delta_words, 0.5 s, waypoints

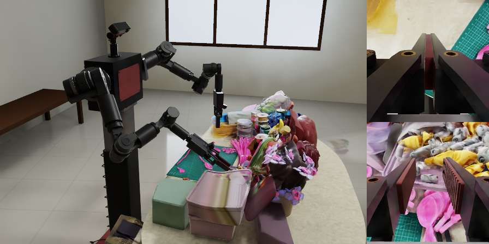R 206 781 1523, 80 57 -17, -21 1 -98, 30. L 213 779 2073, 1 100 -1, 17 -1 -99, 0. Camera 888, 0 34 94, 100 0 0

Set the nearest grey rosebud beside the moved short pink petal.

R right 2 down 9 near 1 tipaway 0 open 1 L right 0 tipaway 0
